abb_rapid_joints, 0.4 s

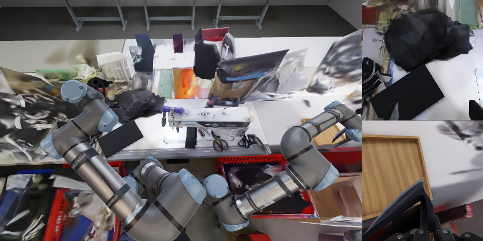R joints -155 -142 -40 -54 88 -60, 282 -1158 240, 21 -51 -83, -15 -86 49, 10. L joints -44 -54 -110 -87 71 41, 371 297 413, 46 0 -89, 2 -100 1, 87. Camera -131 -33 1065, 53 -3 -85, -4 -100 1
T_ROB_R: MoveAbsJ [-154.8,-142.5,-40.4,-54.1,88.3,-60.0], vmax, fine, tool0;
T_ROB_R: g_MoveTo 9.5;
T_ROB_L: MoveAbsJ [-43.7,-53.6,-110.3,-86.5,70.6,41.3], vmax, fine, tool0;
T_ROB_L: g_MoveTo 87.1;

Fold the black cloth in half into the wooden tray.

T_ROB_R: MoveAbsJ [-155.5,-144.0,-38.0,-53.5,89.6,-63.0], vmax, fine, tool0;
T_ROB_R: g_MoveTo 0.0;
